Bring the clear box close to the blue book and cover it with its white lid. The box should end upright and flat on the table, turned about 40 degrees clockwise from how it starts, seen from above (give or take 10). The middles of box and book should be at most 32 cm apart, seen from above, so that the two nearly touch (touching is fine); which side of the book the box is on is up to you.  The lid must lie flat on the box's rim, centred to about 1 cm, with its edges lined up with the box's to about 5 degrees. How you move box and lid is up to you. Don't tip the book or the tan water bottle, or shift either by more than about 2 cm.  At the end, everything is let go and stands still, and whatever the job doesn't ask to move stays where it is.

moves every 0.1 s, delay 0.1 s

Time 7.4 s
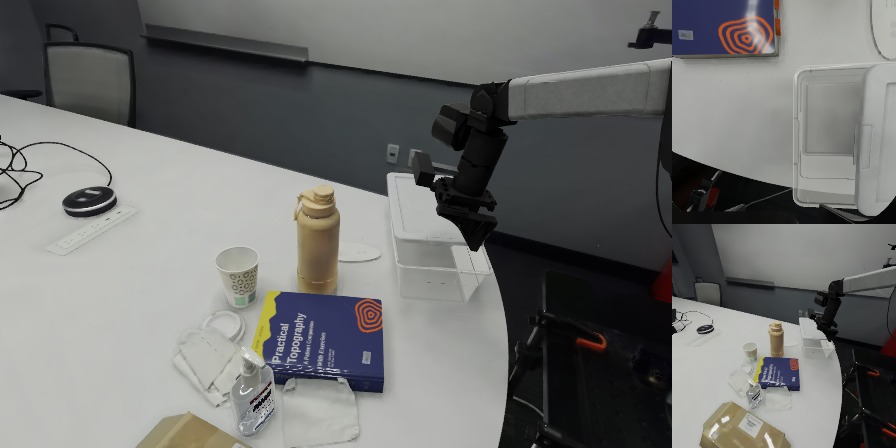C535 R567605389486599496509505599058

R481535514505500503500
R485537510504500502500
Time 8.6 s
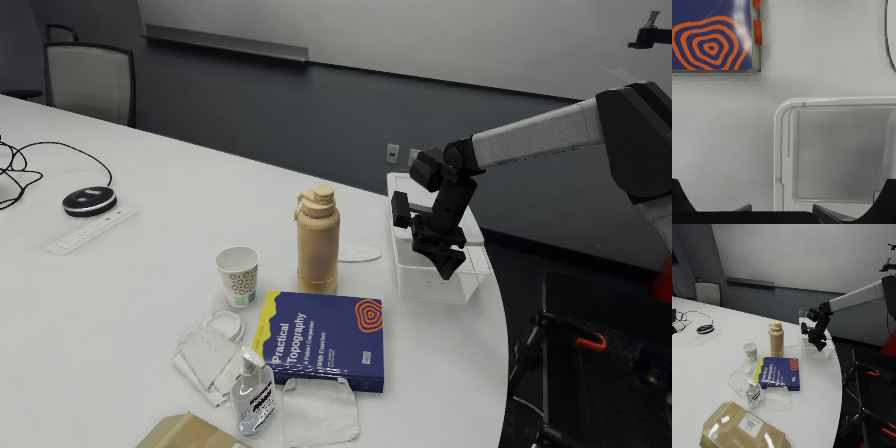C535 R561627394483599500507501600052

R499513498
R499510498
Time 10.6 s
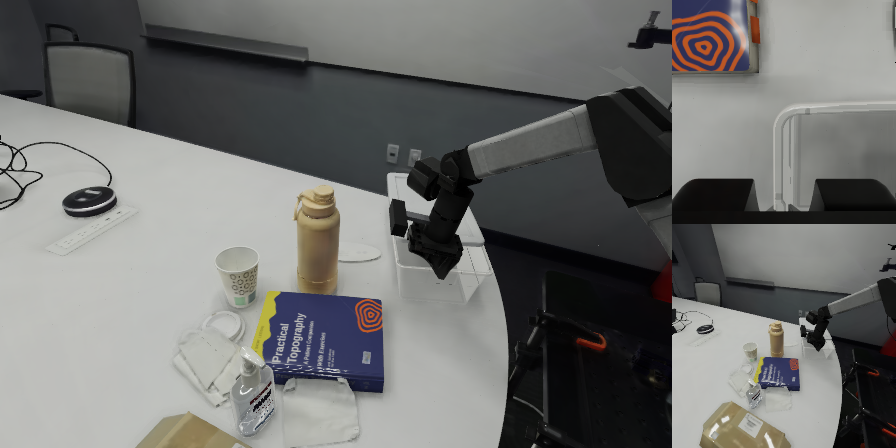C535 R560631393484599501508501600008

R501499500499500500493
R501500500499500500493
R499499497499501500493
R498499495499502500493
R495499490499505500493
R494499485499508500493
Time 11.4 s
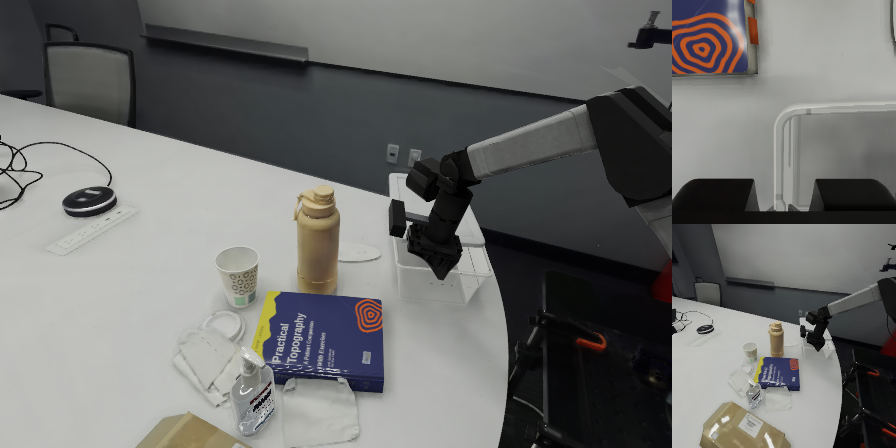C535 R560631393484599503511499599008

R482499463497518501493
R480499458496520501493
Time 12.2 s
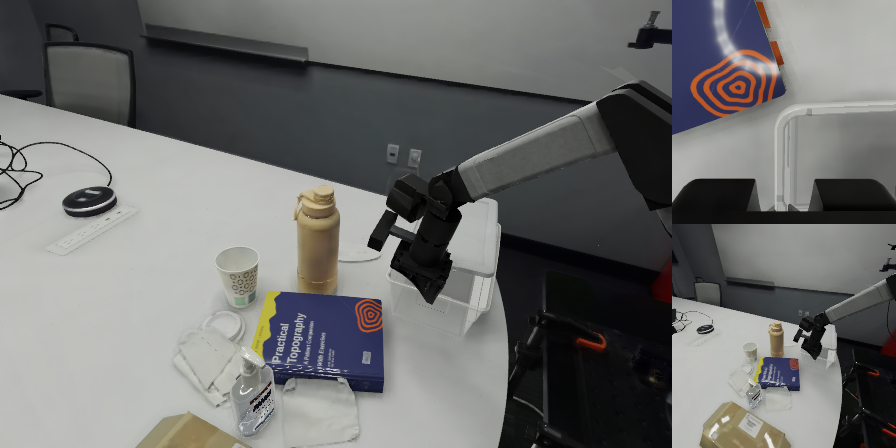C535 R550631375488599510543496590007

R484498468496518503494
R486497472496515503494
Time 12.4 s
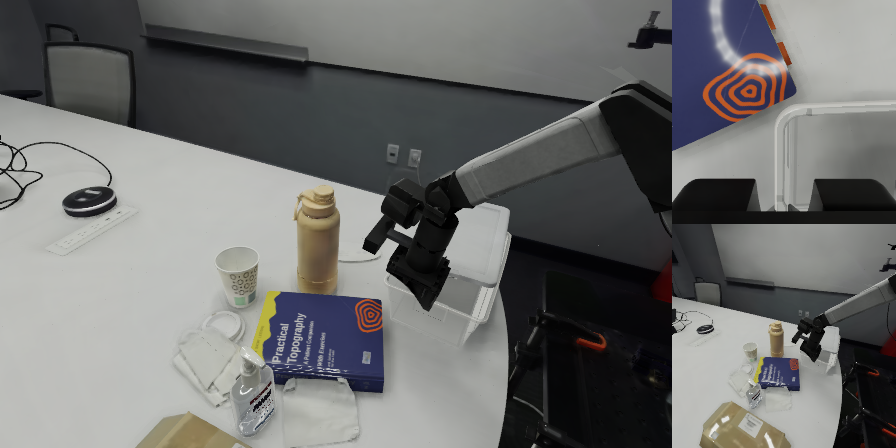C535 R548631371489599512550495586007

R488497475496513503494
R489497476496511503494
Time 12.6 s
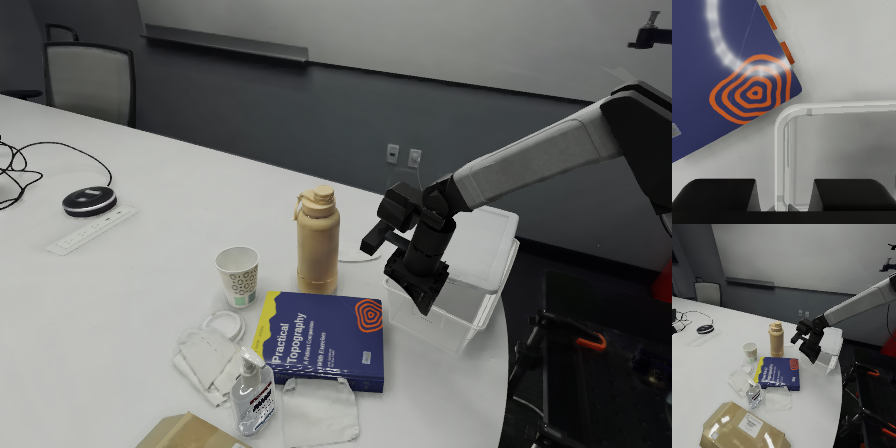C535 R547631369490599513556495583007

R490497478496510503494
R490497479496508504494
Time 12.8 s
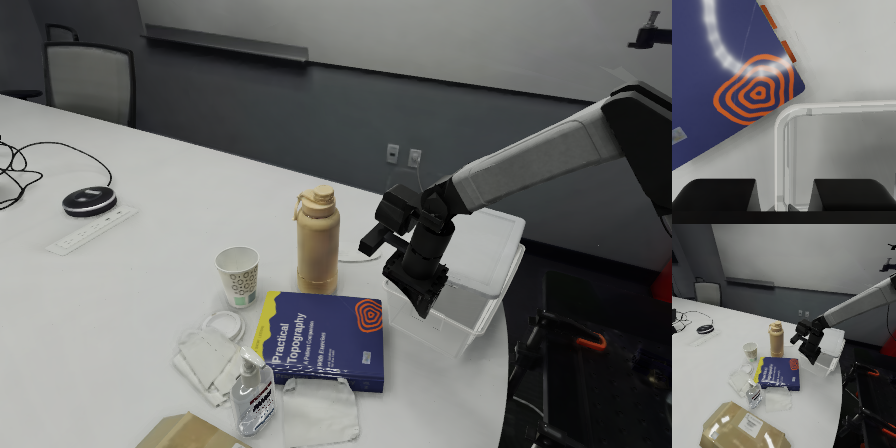C535 R546631367491599513559495581007

R490497480496508504494
R490497480495508504494
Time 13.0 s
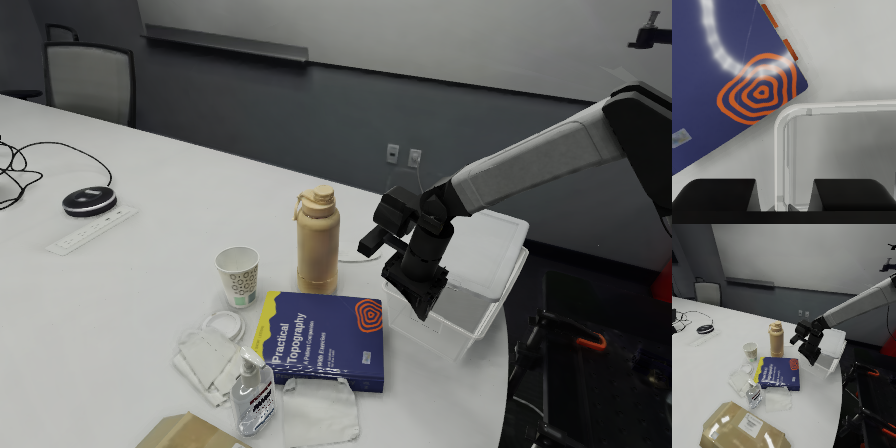C535 R545631366491599514561494579007

R490497481495507504494
R491497483495505504494
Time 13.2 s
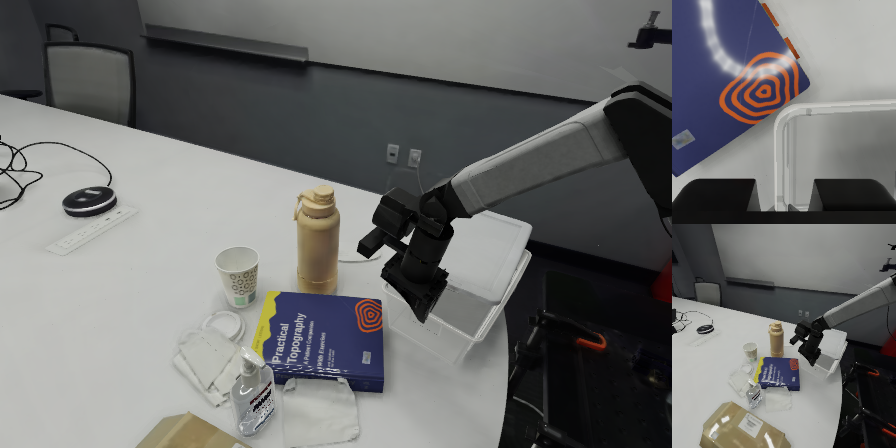C535 R545631365492599514563494577007

R492497485496504504494
R493497486496503504494
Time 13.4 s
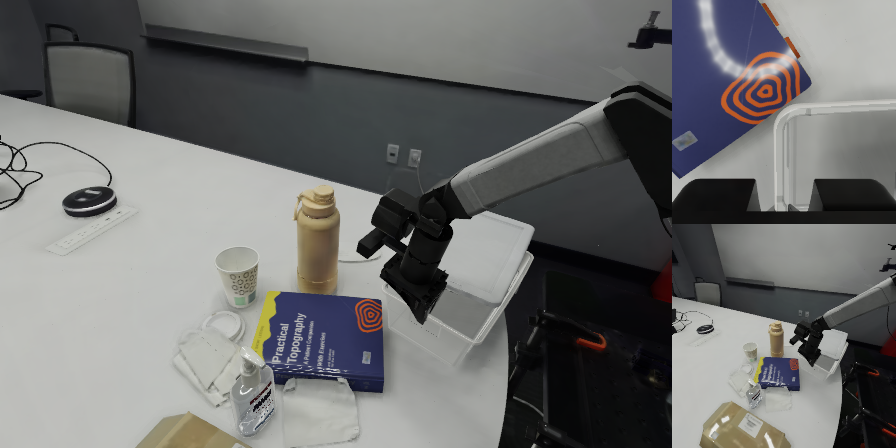C535 R544631364492599514564495576007

R493497486496503504494
R493497487496503503494
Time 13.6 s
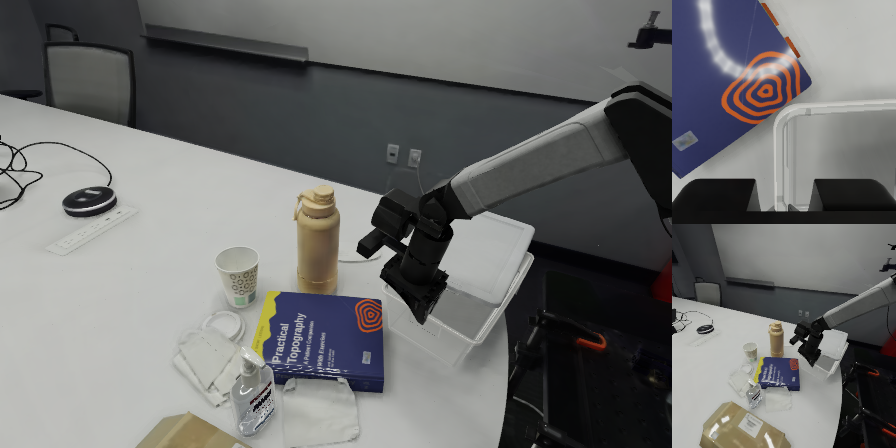C535 R544631364492599514565494576007

R493497487495502503494
R494497488496502503494
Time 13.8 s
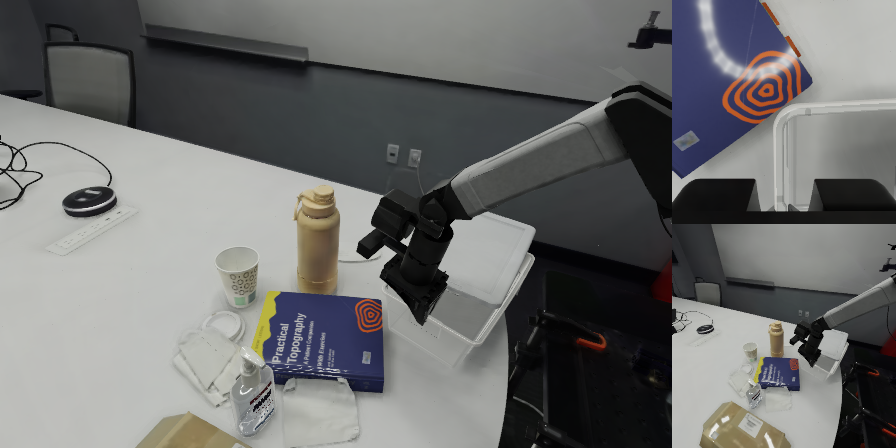C535 R544631363492599514565495576007

R495497491496501503494
R497497494497501503494
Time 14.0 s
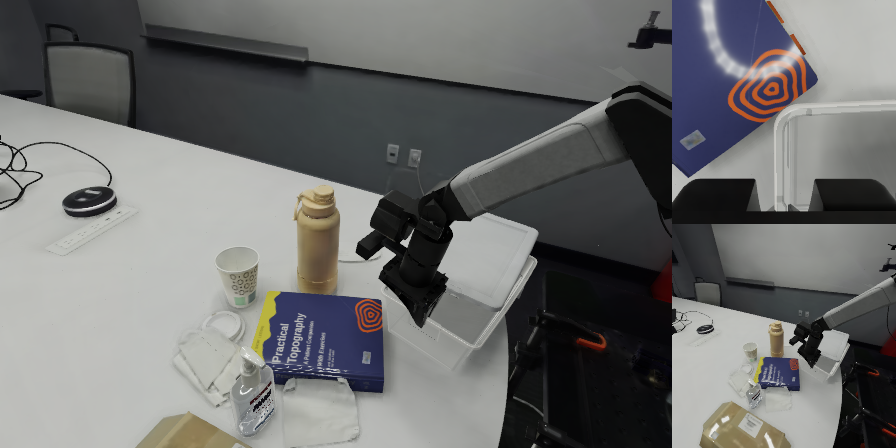C535 R544631362491599513566496575007

R497497498
R499497500
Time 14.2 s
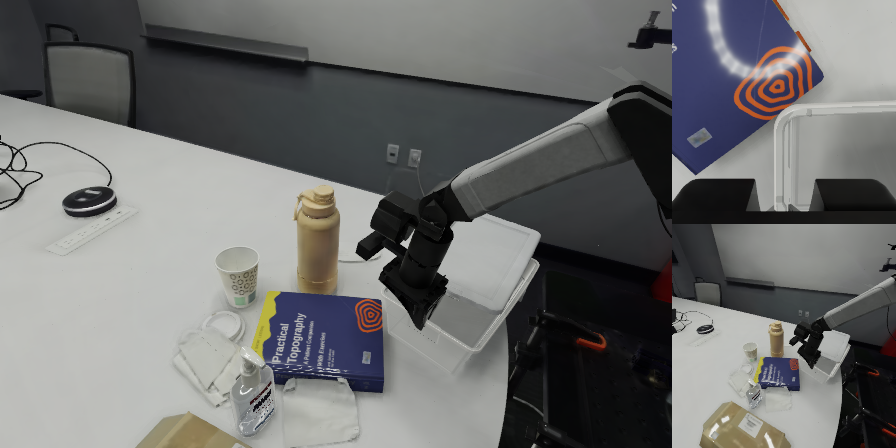C535 R543631360490599511567498574007

R499497502
R500497503
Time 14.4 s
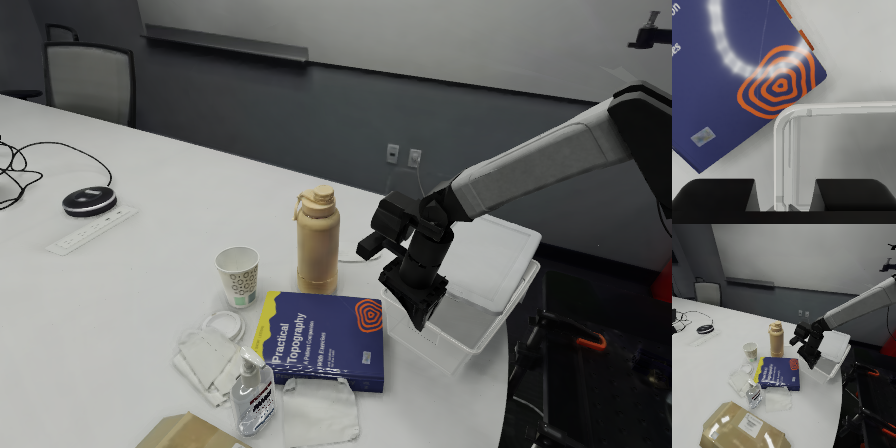C535 R543631360489599510567500574008

R500498503
R500498503
R500498503
R500498503
R499498502
R499498502
R499498502
R499499502
R499499502501499500537
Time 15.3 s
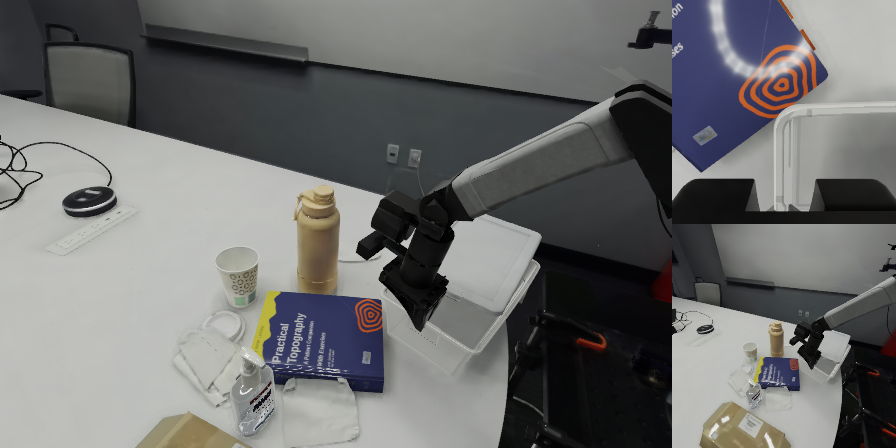C535 R543631360489599510567500574008

R499499502501499500537
R500499503501499500533
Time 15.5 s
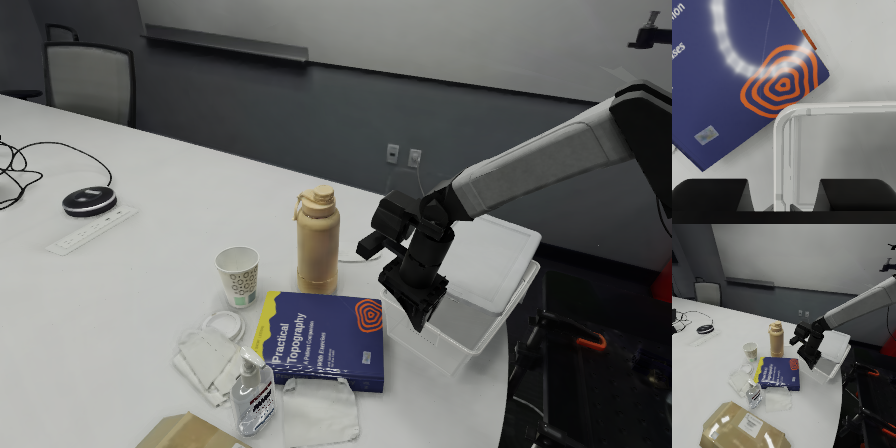C535 R542631359488599509567502574023

R502499506503500498511
R502500506504500498500
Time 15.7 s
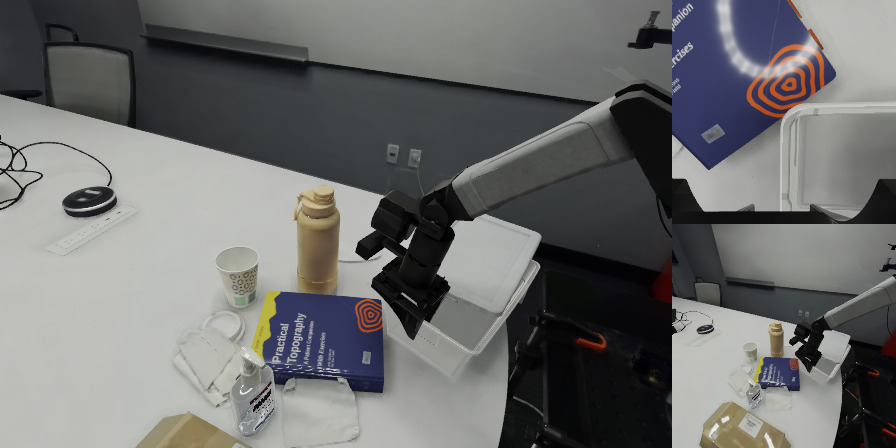C535 R542630358487599507567503575047

R502500506504500498500
R502500506503500498500
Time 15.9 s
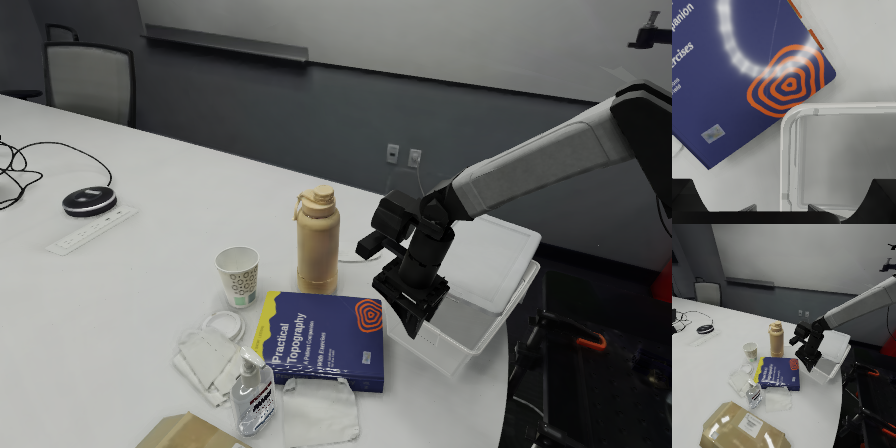C535 R542630359487599508567503575044

R502500505
R501500504
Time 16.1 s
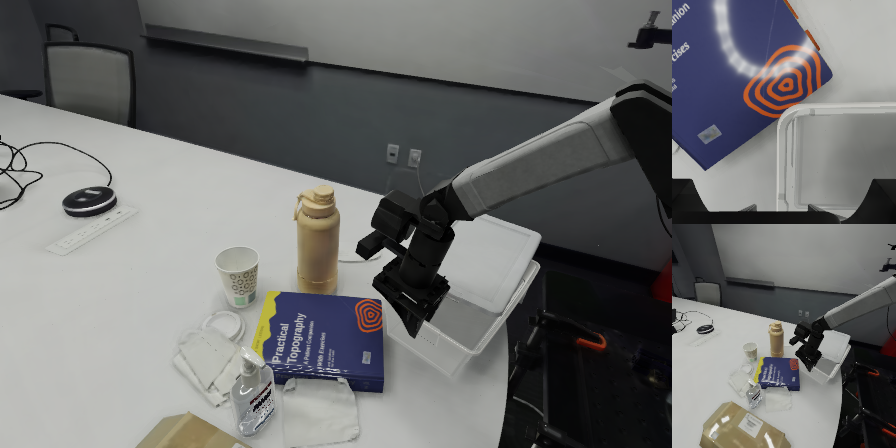C535 R542630359488599509567501575044

R500488502
R500476502
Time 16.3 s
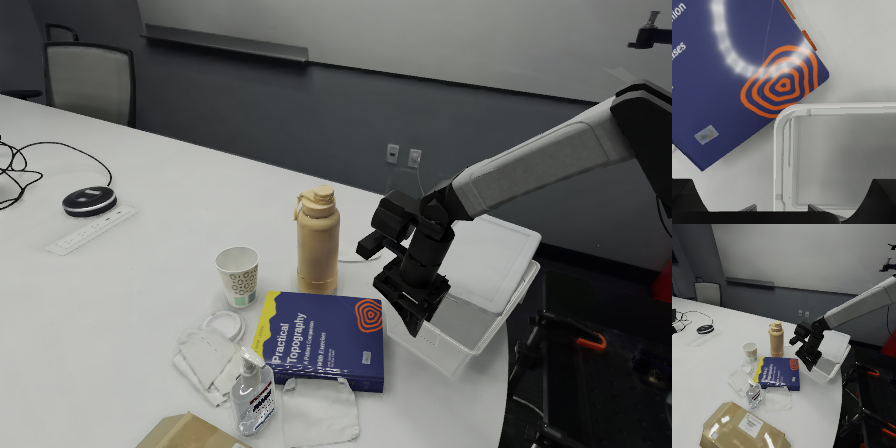C535 R543630360489599510566500575044

R507456503
R514442504
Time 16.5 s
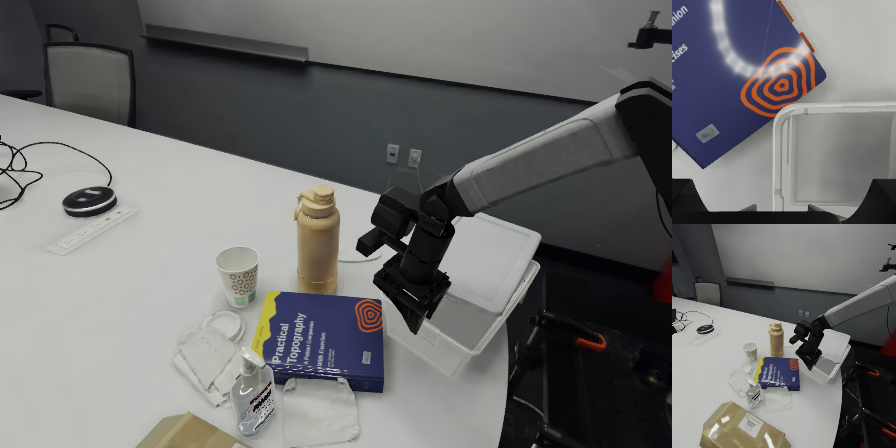C535 R543627360489599510566500575044

R529440505497500497505
R543446507493500493505
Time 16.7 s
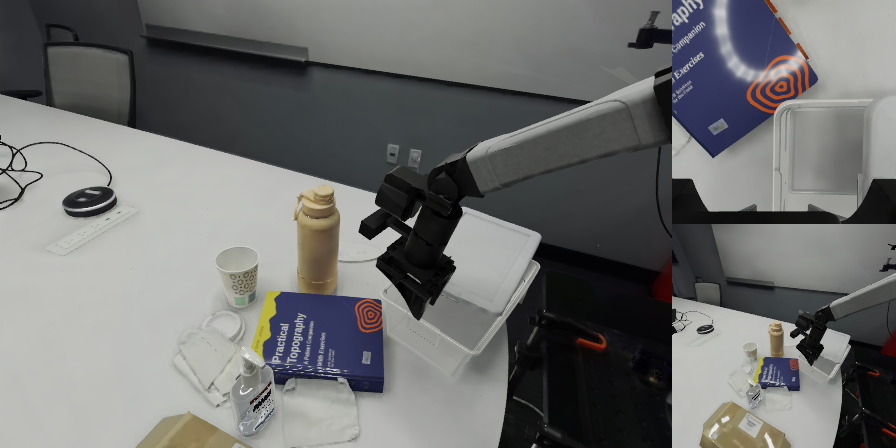C535 R543617361487598512566500575045

R550466506491499490508
R550484500489499489505
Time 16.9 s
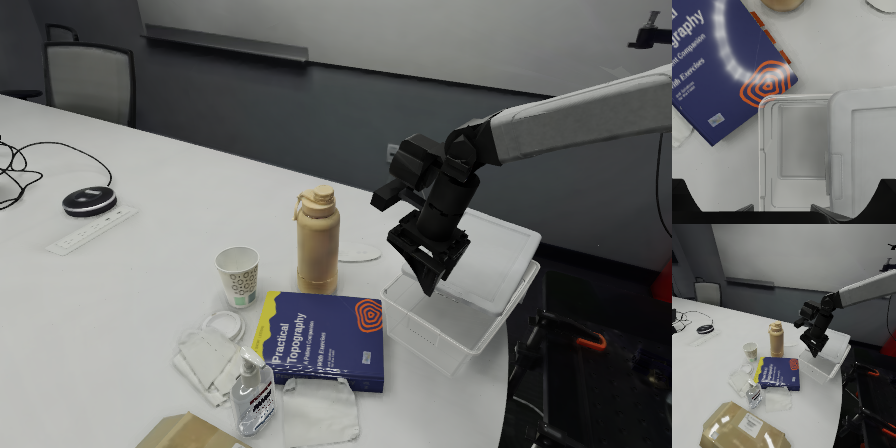C535 R548607365488598513567499574049

R543494494489498489500
R533496493490497492500
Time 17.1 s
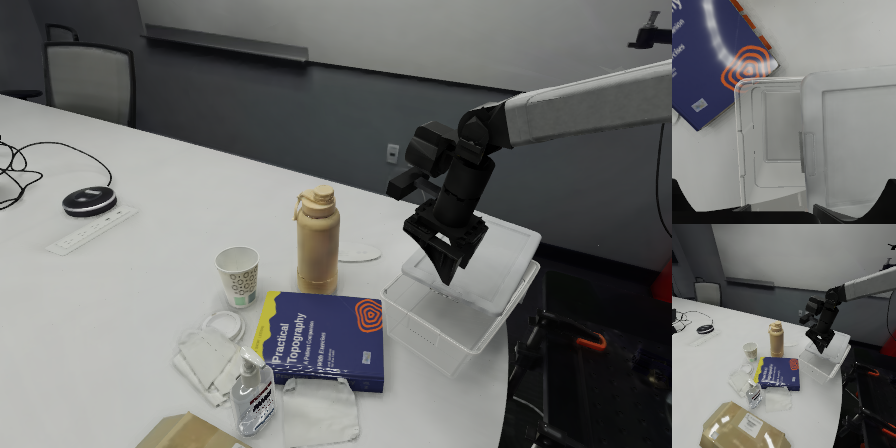C535 R556605366493599509567498574053

R524495495492497495500
R519496497494498497500
